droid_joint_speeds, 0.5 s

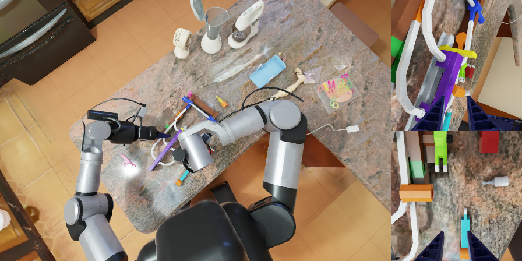R joints -91 -58 72 -127 -94 79 64, 248 -73 92, -3 5 -100, -89 -45 0, 27. L joints -68 34 -39 -61 110 86 85, 386 -29 106, -29 -75 -59, -30 -52 80, 27. Camera 223 -84 960, 15 -7 -99, -43 -90 0

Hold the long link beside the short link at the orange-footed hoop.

[0.34, -0.06, -0.11, -0.05, 0.01, -0.28, -0.16, 0.73, 0.00, 0.00, 0.00, 0.00, 0.00, 0.00, 0.00, 0.74]
